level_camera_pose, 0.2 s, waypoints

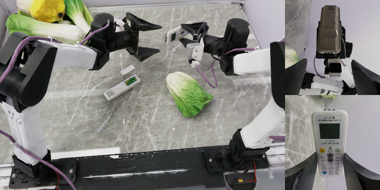R 141 548 552, -91 12 40, 1 -95 31, 49. L 46 533 513, 89 16 42, 3 -95 30, 86. Camera 715, 0 87 49, 100 0 0
R535637388409512540501405531049 L511633378589516542503405530086

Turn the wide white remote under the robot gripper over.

R535637388409512540501405531035 L514634380589516542503405530077
